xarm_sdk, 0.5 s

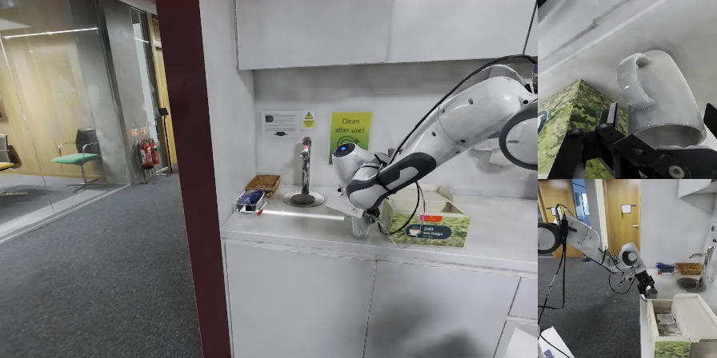R 629 -185 76, 6 -50 -87, 99 11 0, 87. Camera 143 636 535, 75 -58 -31, -62 -78 -2
arm.set_servo_cartesian([628.9, -184.9, 75.5, 179.8, 29.9, 96.0])
arm.set_gripper_position(843)

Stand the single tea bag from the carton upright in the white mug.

arm.set_servo_cartesian([628.3, -176.2, 94.3, 179.9, 29.8, 96.2])
arm.set_gripper_position(846)
